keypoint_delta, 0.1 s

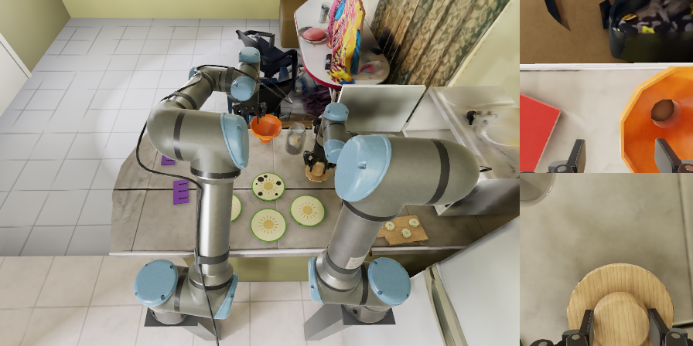R 247 934 669, 0 100 0, 99 0 -16, 49. L -30 877 881, 1 100 -1, 100 -1 1, 62. Camera 997, 1 82 57, 100 -1 0

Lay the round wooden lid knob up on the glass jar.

R500497500540501495461501507 L500500500504500500495500500
